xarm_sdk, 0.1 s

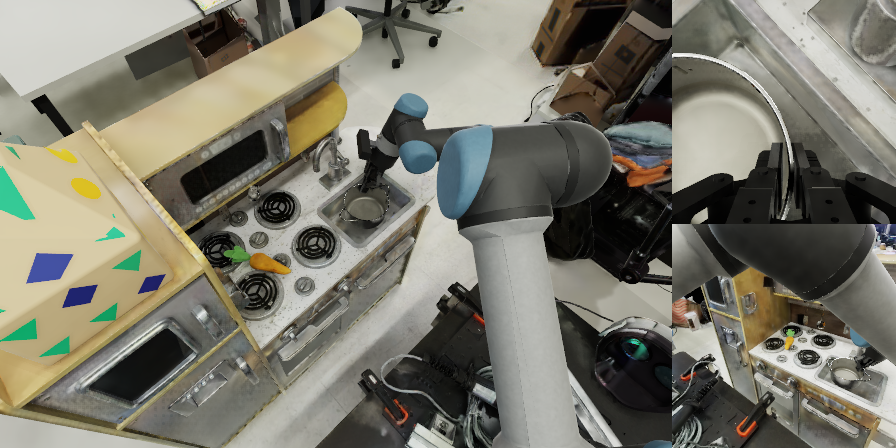R 760 -233 102, 14 33 -94, 79 -61 -10, 6. Camera 270 288 1006, 41 -35 -84, -64 -77 0
arm.set_servo_cartesian([759.9, -232.6, 102.0, -174.1, -19.9, 50.2])
arm.set_gripper_position(62)

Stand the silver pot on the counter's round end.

arm.set_servo_cartesian([761.8, -277.2, 137.6, -174.5, -20.0, 43.7])
arm.set_gripper_position(0)
